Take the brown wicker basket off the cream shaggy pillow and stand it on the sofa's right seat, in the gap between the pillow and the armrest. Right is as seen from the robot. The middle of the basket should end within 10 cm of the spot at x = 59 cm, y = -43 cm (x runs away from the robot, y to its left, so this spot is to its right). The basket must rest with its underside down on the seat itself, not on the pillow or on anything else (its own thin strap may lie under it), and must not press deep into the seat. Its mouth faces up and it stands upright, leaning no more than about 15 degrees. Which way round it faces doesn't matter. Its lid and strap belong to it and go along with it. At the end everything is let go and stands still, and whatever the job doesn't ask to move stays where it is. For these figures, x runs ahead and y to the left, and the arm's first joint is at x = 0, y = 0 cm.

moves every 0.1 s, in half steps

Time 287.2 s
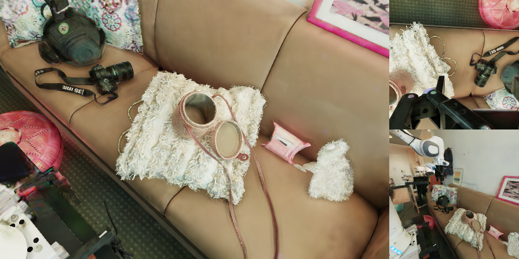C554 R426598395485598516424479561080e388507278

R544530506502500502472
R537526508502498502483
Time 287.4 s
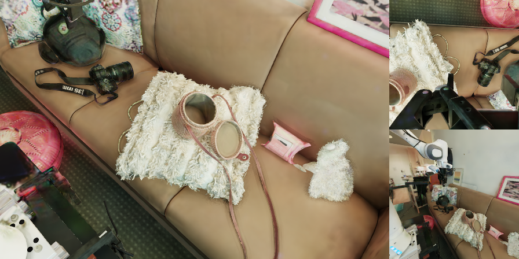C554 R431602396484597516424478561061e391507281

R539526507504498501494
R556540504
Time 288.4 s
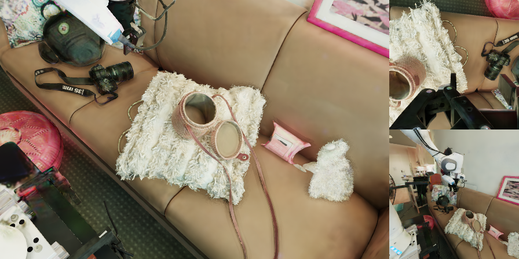C554 R458622398479595521424470557058e406507300

R553538510505498503500
R553540510505498505500
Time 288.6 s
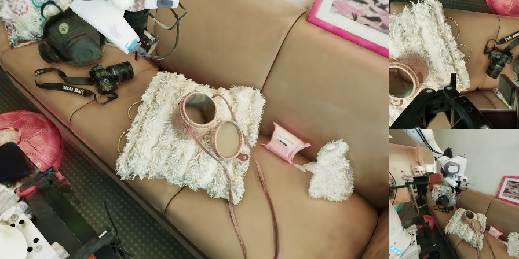C554 R463627399477595523424468556058e410509304

R555540512505498505500
R553540510505498503500
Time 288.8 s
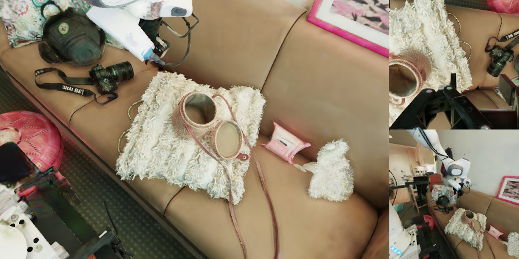C554 R469631400476594524424466555058e414511309

R551542509503498503500
R551540511505498503500
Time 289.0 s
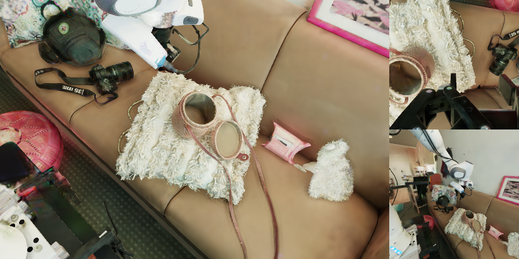C554 R474636400475593525424465554058e418513313

R551540511505498505500
R551544509505498505500
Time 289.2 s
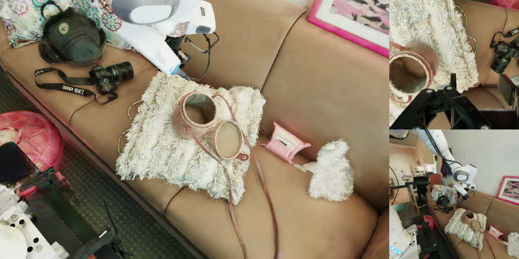C554 R479641401473593526424463553058e423516317

R551544511503498505500
R549542511503498503500
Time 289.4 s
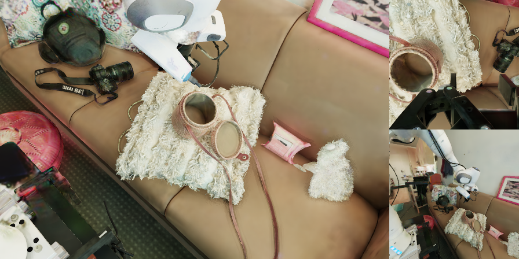C554 R485645402472592527424461553058e427519321

R549544511505498503500
R546544512505498503500
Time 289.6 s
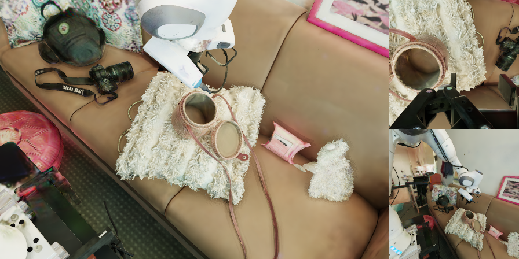C554 R490650403471591528424460552058e432523324

R544546512503498503500
R542550515503498503500
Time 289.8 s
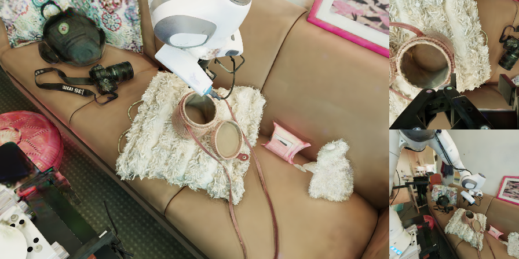C554 R494656404470591529424459551058e436527327

R537546516
R532542513503498503500
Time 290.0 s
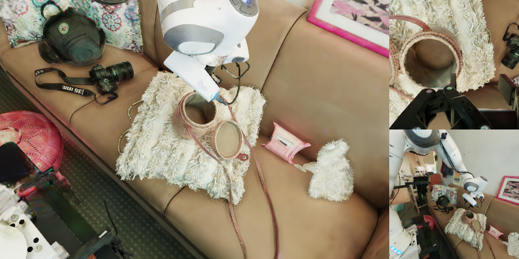C554 R498661405469590529425458550058e440532329

R522528511
R512522511
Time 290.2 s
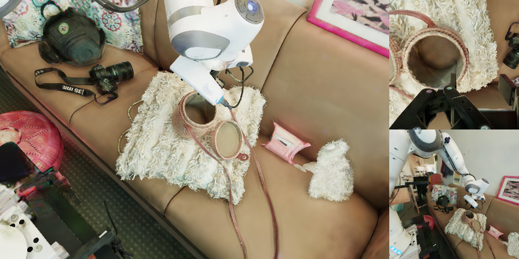C554 R500664406468590530425457550058e442535331

R506522510
R504524509
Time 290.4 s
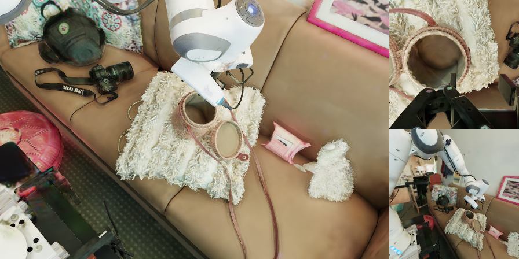C554 R500666406468590530425457550058e443536331

R507520508
R507512508
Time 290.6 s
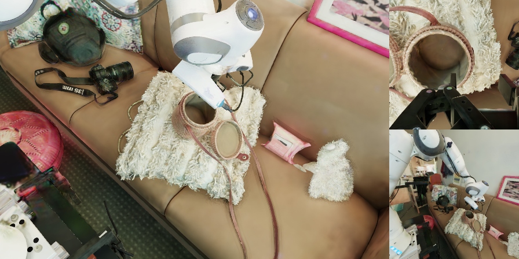C554 R500668407468590530425457550058e444538332

R505510507
R505514507
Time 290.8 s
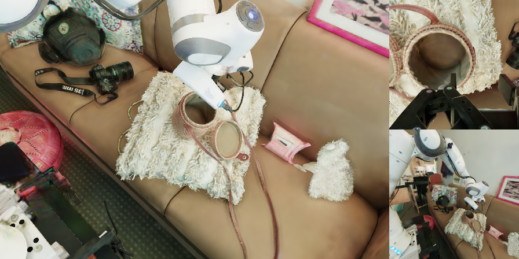C554 R501669407468590530425457550058e445539333

R505514507502500500500
R505512507
